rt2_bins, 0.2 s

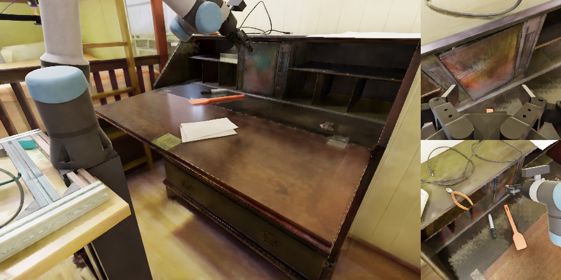R 648 -71 199, 70 -20 -68, -37 -92 -10, 85. Camera -102 -600 272, 63 61 -48, 69 -72 -1

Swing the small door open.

0 136 131 122 118 111 133 0
